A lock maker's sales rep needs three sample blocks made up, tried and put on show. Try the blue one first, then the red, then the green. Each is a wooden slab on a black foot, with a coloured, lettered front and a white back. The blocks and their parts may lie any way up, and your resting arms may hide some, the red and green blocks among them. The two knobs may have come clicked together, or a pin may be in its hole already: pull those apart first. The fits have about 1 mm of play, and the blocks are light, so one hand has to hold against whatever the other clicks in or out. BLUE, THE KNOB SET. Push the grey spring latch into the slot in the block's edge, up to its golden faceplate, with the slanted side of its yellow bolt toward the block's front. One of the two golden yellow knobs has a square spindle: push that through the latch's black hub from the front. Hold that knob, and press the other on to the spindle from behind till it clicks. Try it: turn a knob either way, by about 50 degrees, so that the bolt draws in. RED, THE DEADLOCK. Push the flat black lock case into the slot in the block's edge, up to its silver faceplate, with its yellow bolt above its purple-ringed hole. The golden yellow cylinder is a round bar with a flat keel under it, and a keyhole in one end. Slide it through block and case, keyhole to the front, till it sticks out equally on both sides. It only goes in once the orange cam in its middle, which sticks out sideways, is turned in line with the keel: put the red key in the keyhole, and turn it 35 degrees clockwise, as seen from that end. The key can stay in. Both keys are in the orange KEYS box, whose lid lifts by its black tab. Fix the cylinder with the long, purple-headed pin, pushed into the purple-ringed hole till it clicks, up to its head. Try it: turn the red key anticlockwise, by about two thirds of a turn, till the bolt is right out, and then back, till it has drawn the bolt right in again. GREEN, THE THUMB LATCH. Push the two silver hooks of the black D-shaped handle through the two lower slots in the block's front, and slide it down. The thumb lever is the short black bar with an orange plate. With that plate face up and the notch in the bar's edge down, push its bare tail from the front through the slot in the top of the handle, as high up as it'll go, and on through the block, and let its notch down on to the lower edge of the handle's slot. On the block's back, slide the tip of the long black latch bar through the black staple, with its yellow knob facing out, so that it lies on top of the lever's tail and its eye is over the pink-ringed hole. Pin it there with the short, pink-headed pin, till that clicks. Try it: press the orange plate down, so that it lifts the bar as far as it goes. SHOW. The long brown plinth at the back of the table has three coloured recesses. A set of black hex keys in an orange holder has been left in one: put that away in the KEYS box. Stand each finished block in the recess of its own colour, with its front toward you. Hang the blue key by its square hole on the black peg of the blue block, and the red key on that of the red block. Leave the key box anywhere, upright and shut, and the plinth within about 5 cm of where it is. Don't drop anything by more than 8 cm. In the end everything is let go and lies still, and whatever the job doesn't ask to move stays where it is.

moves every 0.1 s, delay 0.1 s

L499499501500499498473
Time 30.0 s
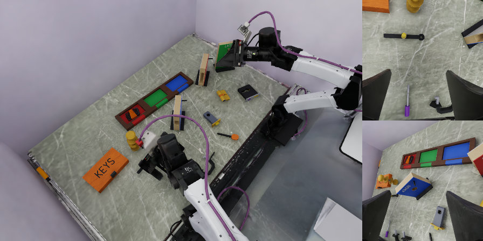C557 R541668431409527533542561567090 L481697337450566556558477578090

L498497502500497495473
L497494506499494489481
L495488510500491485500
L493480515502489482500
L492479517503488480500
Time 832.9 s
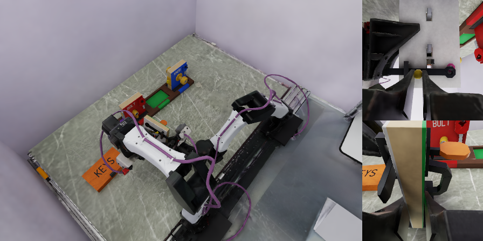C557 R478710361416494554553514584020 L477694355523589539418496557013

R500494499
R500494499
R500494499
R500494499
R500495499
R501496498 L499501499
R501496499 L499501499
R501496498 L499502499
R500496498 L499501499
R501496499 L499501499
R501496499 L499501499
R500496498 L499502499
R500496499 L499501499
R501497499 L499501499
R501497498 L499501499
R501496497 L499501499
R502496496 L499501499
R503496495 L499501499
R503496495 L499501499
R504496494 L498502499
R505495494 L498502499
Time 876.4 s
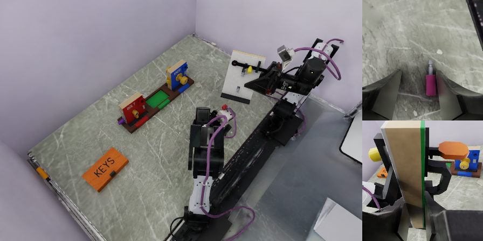C557 R559653391405497532530528591020 L550730387569551552559502419058

L495493479499504497500
L495493480499503497500
L496493481500503497500
L496493481500503497500
L496493480500503497500
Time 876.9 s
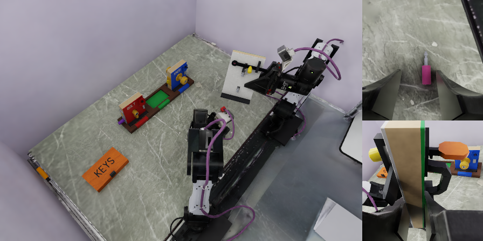C557 R559653391405497532530528591020 L549729383570551550557502418058

L497493484500503497500
L498494486499502497500
L500495488499502497500
L500496488499502497500
L500496489500502497500
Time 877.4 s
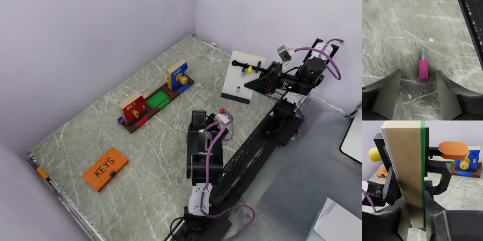C557 R559653391405497532530528591020 L548728381570551549557502418058

L500496490500502497500
L500496492
L501496495
L501499497
L500501498
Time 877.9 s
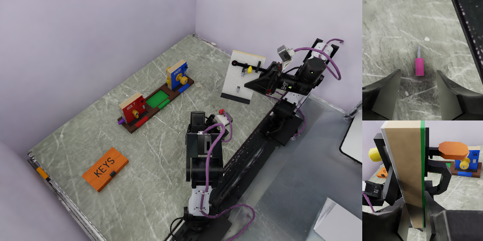C557 R559653391405497532530528591020 L548727379572549549555501417058

L500502499
hold
hold
hold
L502503501499499501470
L505505502499498501470
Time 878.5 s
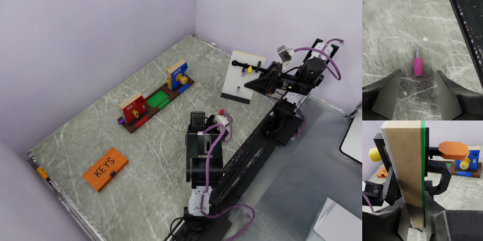C557 R559653391405497532530528591020 L548727379573549548555501416054

L507507503499497501479
L507509505499496502500
L507510507499495502500
L504510508499495502500
L503512508498494502500
